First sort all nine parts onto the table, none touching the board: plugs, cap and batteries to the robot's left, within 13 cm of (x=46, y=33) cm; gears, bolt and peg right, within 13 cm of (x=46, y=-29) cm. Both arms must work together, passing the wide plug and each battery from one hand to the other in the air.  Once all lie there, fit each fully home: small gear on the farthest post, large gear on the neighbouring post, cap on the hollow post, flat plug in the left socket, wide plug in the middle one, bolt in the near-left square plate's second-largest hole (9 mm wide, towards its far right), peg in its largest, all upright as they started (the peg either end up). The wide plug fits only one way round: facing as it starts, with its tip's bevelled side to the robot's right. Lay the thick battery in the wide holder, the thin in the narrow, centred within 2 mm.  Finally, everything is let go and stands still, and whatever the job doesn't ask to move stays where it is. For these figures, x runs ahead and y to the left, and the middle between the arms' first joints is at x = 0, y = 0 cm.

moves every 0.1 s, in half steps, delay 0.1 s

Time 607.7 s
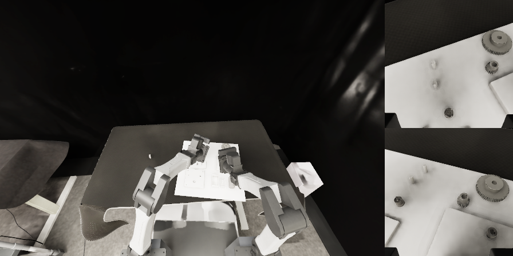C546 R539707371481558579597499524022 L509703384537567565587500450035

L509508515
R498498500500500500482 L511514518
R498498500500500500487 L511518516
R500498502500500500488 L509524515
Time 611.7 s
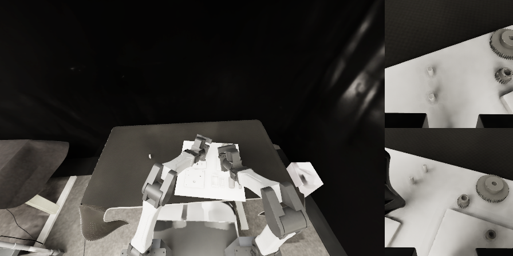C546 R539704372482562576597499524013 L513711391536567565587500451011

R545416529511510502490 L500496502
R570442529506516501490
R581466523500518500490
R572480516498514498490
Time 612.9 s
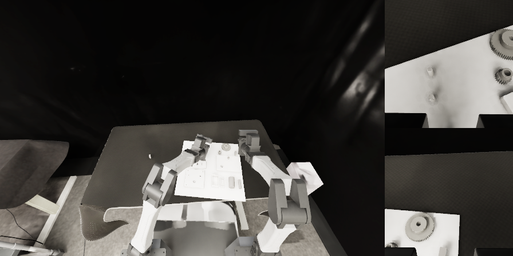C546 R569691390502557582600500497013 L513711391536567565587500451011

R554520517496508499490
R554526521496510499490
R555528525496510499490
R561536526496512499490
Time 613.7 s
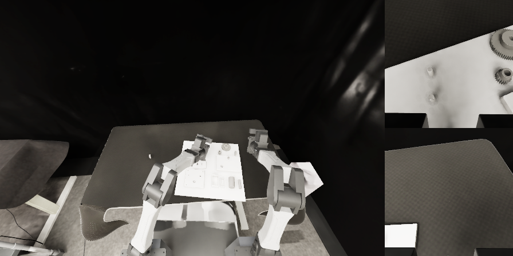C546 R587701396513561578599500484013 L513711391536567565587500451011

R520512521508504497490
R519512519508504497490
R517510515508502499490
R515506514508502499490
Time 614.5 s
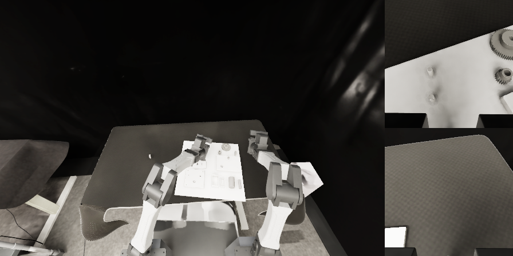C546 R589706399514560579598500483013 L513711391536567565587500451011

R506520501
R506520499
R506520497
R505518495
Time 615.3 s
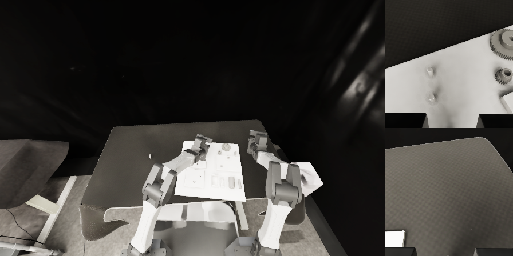C546 R590707400514558580598500483013 L513711391536567565587500451011

R505514493
R503508495
R504500497
R504500497
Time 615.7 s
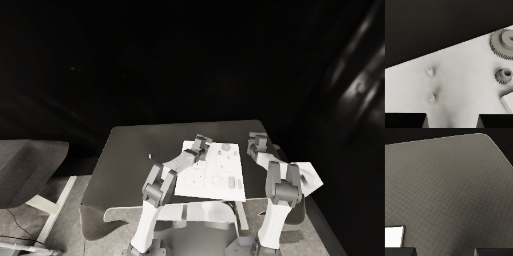C546 R590709400514558580598500482013 L513711391536567565587500451011

R504500497
hold
hold
hold
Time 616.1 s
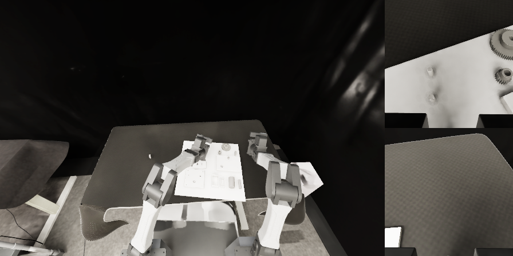C546 R590709400515558580598499482013 L513711391536567565587500451011

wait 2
R500500500500498502523 L500494500
R500500502500498502523 L500490500
R500494502500498500521 L500480500
R498490502 L500468500
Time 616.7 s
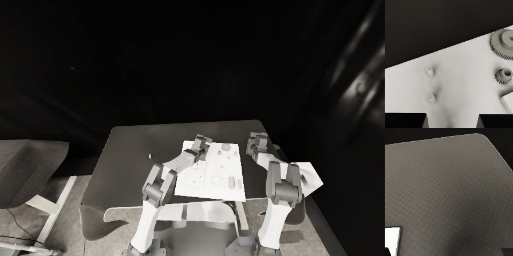C546 R591709400516558580598499481035 L513711391536567564587500451011

R496484503 L500450500
R496480503 L498434498
R496468503 L485424496502498500490
R496456503 L471414495502494500490
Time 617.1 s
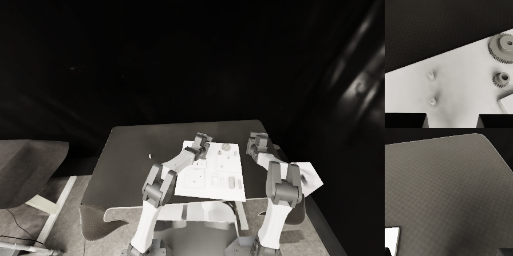C546 R591709399516559580598499481034 L513707392536568564587500451011

R494434503 L449416497502490500490
R495412505 L425422501502484498490
R495408509506498499500 L432444504502486500490
R487402504510496498500 L419464502500482500490
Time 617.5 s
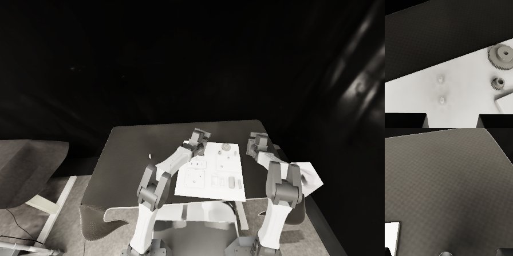C546 R591708398515562577598499481034 L507695392534566567589500455011

R475404498510492498500 L413486492496482501490
R470410493508492499500 L406498486492480503490
R457418483508488501500 L397498489494478503490
R441430476506484501500 L393492492496476501490
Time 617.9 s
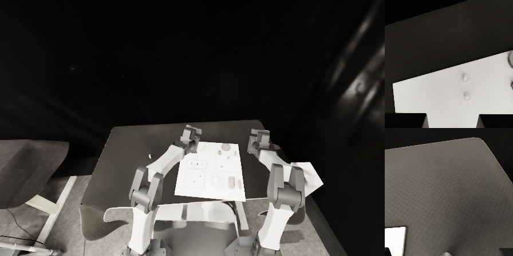C546 R590701397515560578598499481034 L497693393529566569592500461011

R430440467504482499500 L393488492498476500490
R440456470502484500500 L422488493500482500490
R433466463500482500500 L422490493500482500490
R426472456500480500500 L419494491500480500490
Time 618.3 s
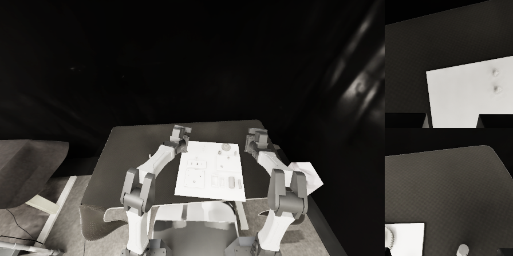C546 R583695394512559580599499486034 L482691393522567571595500470011

R414472448502478500500 L405496492500478500490
R429466461504480499500 L420494495502480500490
R431466467506480501500 L418492498502480500490
R434470469508482501500 L418490498504480499490
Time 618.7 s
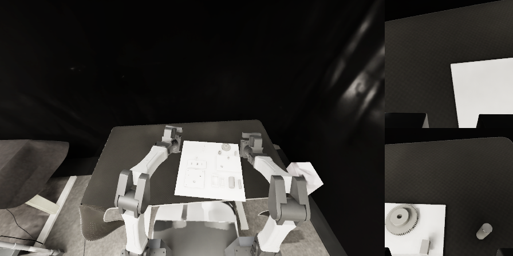C546 R573697387506561579600499494034 L470692392515568571598501479011

R424478458506480501500 L408492497504480497490
R433474473510482500500 L422492497504482497490
R440470484513484502500 L423492499504482499490
R448470491516484501500 L425492499506482499490
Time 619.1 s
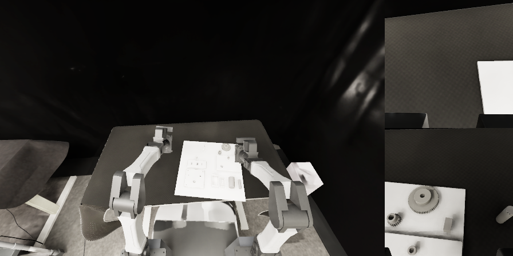C546 R564700379499564577600499502034 L456692392507569572599501489011

R443476485516484501500 L416494498506482499490
R450472492515486504500 L427492500506484499490
R457470497517488503500 L423492503508484499490
R464468504517490503500 L423496503508484499490
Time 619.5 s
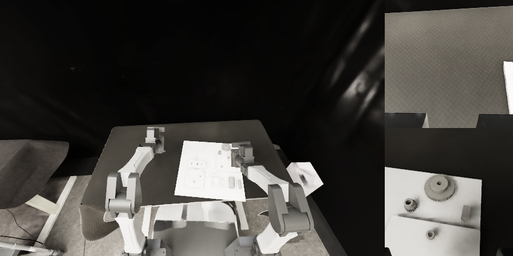C546 R558703375496564576600499506034 L446693392502570572600501497011

R462472500517490503500 L419500502508484499490
R464472502515490504500 L409506503508482501490
R468470505517492503500 L409512503506482501490
R475464510517494503500 L426514505506486499490
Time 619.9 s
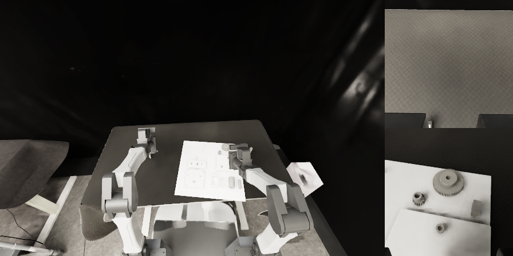C546 R555706373493564577600499509034 L432694392494569572600501507011

R480460512517494503500 L430530506506486499490
R482458513515496504500 L430546506504486499490
R484458513515496504500 L446550505502490500490
R484458513513496504500 L450564502500492500490
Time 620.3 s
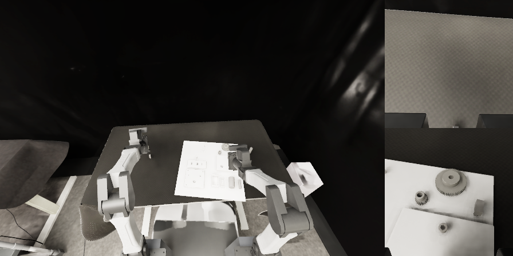C546 R555706373493563577599499510034 L420694392487567573599501517011

R484458511513496504500 L456570501498492498490
R486462511513496502500 L466564502
R488472510509496503500 L468562501500496498490
R493488505 L472558501500496500490
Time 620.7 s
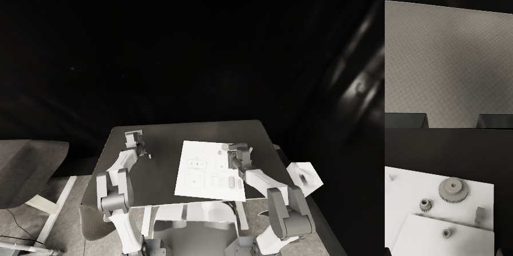C546 R553702374492559580599499511034 L415700392484567572598501521011

L478552502
L482554501
L488554500
L489550498
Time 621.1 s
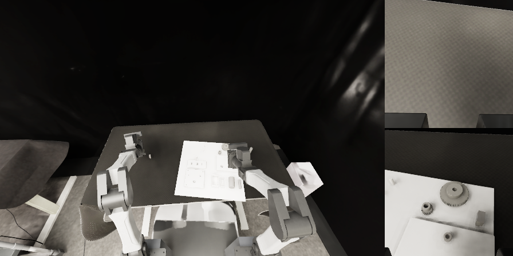C546 R553701375491558581599499511034 L412703393483567572597501522011

L491550497
L493550497
L493548497
L493548495
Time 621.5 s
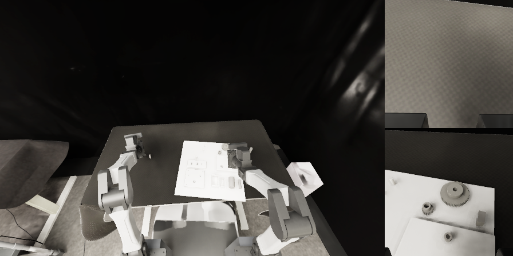C546 R553701375491558581599499512034 L412706393483567573597501523011

L493548495
L493544495
L493542495
L493540493
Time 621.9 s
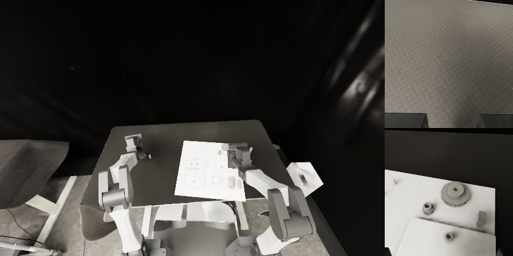C546 R553701375491558581599500512034 L412708393483566573597501523011

L493536493
L495536493
L495536493
R502504498 L495536493
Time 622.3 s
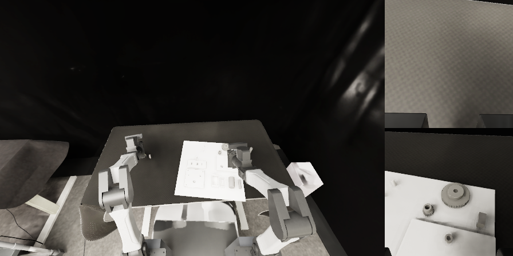C546 R552700375491558581599500512034 L411708394483566573597501523011

R502504498 L495534493
R500504498 L499520496
R500504498 L500504502
R500504498
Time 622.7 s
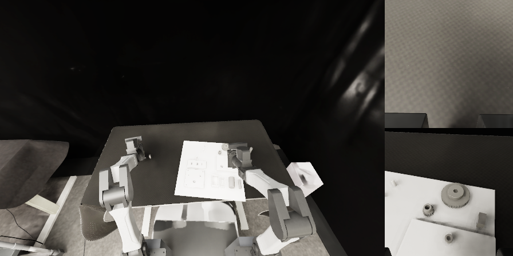C546 R552700375491558581599500512034 L410712393483567572597501523011

R502504498
R502506498
R500506498
R500504498
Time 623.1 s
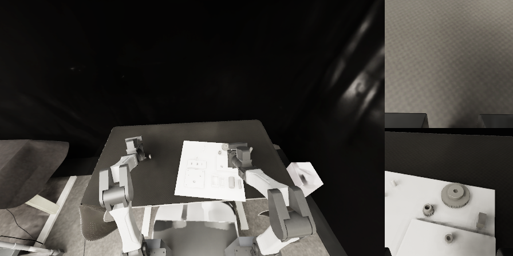C546 R552700375491558581599500512034 L411712393483567572598501522011

R500504502 L500500500500498500521
R501506506 L498500500500498500521
R499506516 L498494500500498500520
R496510523 L498490500
R495514529 L498486500
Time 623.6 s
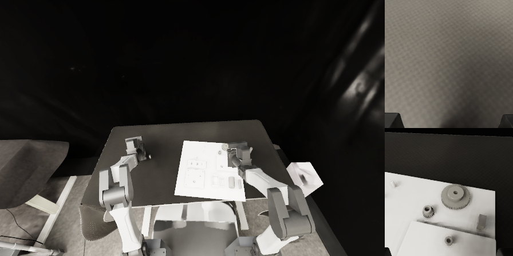C546 R552700376491558581599500512034 L411713393483567572598501522032

R495516531 L498480500
R497518531 L498468500
R497520531 L498456500
R498522525 L502438498
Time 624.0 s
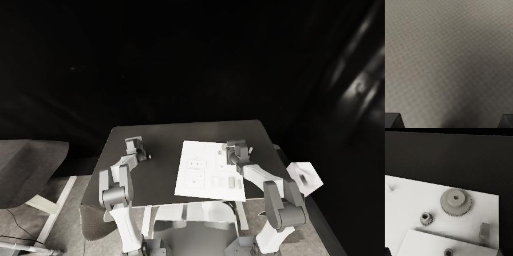C546 R552703381491559580599500512034 L411713393483567572598501522032

R498522523 L503416495498498498500
R497518519 L510396486496496499500
R497512521508500501500 L516380477493494497500
R497504521510500500500 L531380456489492496500
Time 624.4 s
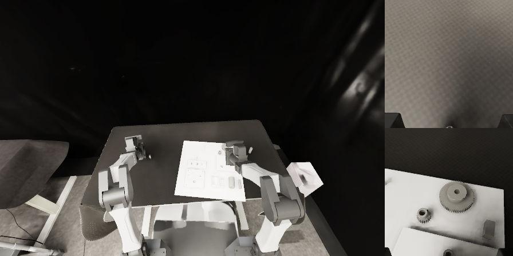C546 R552708382491562578599500512034 L411709391484571569598501522032

R497500521512502500500 L542390438483488495500
R499498518510502500500 L541420442483488495500
R501500516510502500500 L549438433477488494500
R500502514508502501500 L552448422473484495500
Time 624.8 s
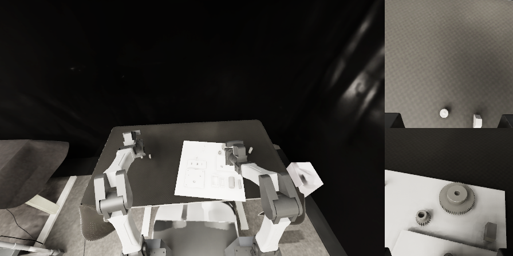C546 R552708383491561579599500512034 L416698386485576563597499524032

R500502512508502501500 L547446421473484495500
R500502510508502501500 L551436416473482495500
R500502510508502501500 L551430416475482494500
R502502510506502501500 L548432415475480494500
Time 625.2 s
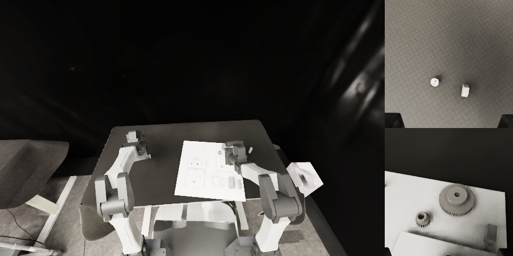C546 R552708384491560579599500512034 L423697377486585551596499528032

R501504508 L551432408475480494500
R501506504 L553434406473480495500
R502504502 L548436411475482494500
R502504498 L545434417477484496500
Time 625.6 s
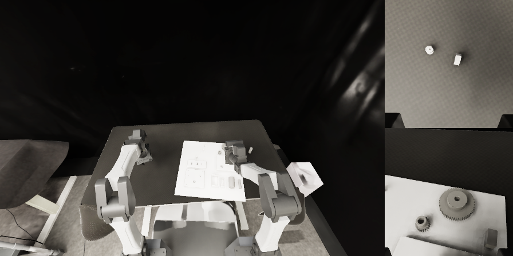C546 R551708385491558581599500512034 L431693365489593536594498534032

R501508494 L538436425481484497500
R501510492 L533438431483486497500
R501506494 L526440441487488498500
L524442451492488499500
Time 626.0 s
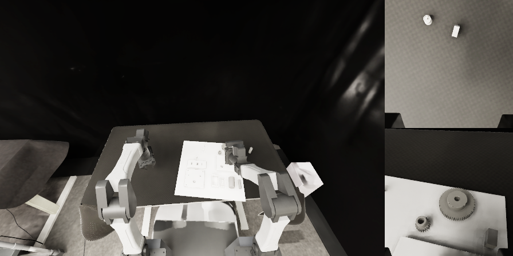C546 R551709385491558581599500512034 L436690357490596526593499538032

L521444458496490499500
L522446464498492500500
L519446468500494500500
L519446470500494500500
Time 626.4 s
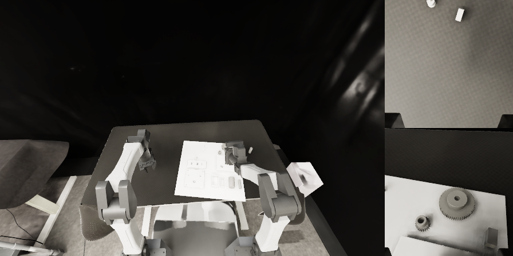C546 R551709385491558581599500512034 L438689353491598519591501541032

L516446477502494502500
L516446477504494501500
L516448477504494499500
L515450479
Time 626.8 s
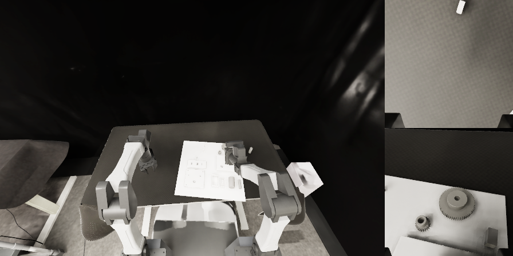C546 R551709385491558581599500512034 L439688351491598517591501542032

L511452482
L512454486506498501500
L510454488506498501500
L510454488506498501500
